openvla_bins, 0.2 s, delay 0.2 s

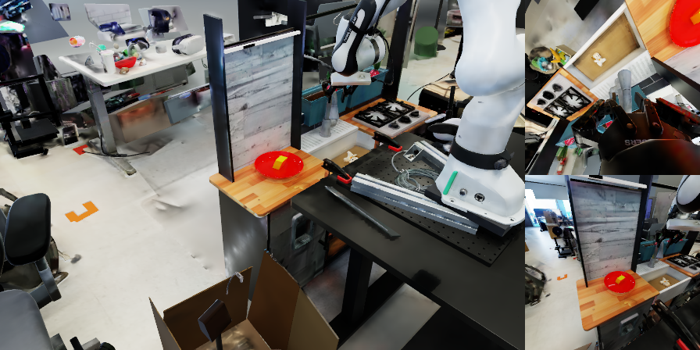R 280 -287 1545, -3 62 78, -100 5 -7, 47. Camera 832, 0 -82 -57

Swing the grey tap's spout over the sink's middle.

128 128 128 127 128 128 82
